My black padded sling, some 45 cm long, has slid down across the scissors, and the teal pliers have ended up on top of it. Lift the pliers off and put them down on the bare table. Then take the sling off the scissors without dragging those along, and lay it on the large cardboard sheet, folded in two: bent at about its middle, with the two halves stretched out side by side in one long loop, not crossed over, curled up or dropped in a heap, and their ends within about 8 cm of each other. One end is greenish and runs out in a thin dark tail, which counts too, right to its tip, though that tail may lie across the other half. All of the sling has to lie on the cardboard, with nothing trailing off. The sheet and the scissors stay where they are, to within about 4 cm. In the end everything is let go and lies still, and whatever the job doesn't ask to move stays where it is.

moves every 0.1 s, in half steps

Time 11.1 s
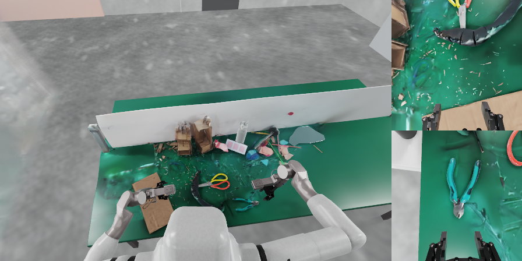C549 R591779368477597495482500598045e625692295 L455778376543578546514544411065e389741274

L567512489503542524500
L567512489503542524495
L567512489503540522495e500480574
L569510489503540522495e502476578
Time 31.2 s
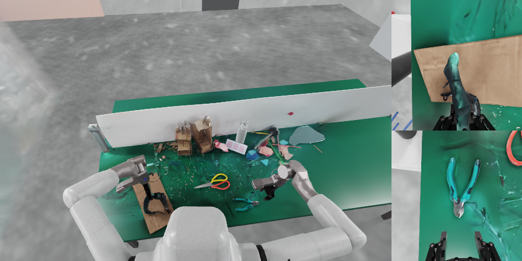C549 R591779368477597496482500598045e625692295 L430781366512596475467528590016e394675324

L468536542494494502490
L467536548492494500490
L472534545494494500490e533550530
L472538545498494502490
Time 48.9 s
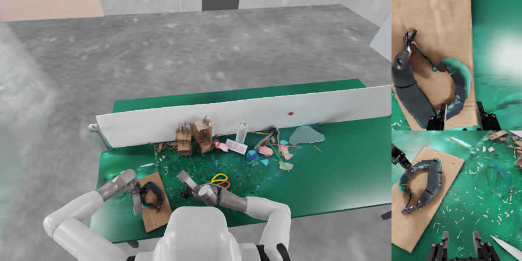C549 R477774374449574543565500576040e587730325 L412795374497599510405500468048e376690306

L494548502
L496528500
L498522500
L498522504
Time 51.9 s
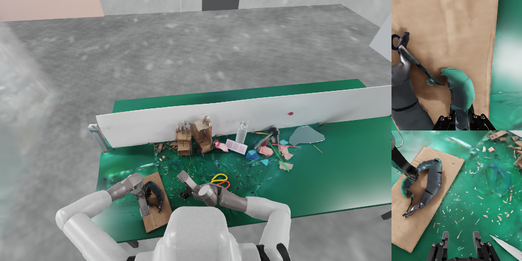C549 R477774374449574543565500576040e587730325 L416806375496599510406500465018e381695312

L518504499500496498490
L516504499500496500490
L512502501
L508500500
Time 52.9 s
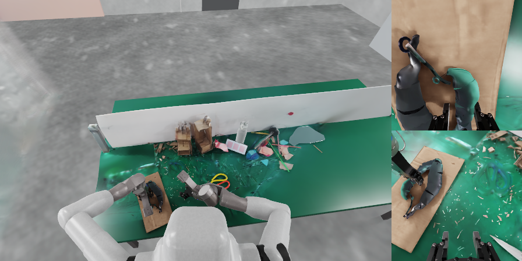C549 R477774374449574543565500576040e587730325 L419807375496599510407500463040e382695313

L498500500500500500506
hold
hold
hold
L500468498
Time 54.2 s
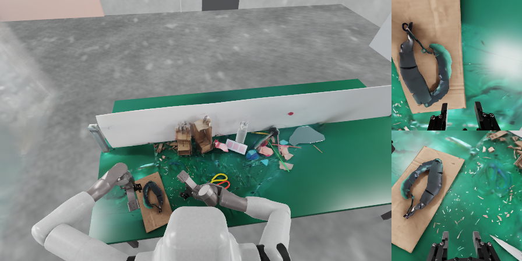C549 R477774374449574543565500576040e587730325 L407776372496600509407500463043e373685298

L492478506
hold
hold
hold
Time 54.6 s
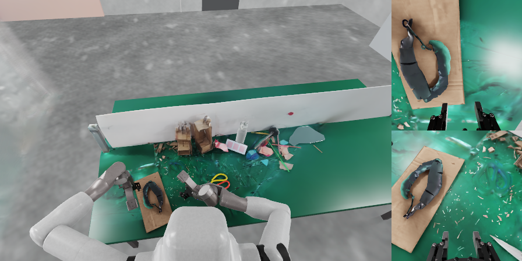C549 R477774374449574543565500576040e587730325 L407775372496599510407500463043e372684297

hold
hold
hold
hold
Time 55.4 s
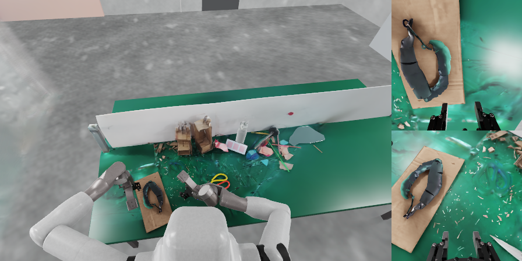C549 R477774374449574543565500576040e587730325 L407774372496599510407500463043e372684297

done
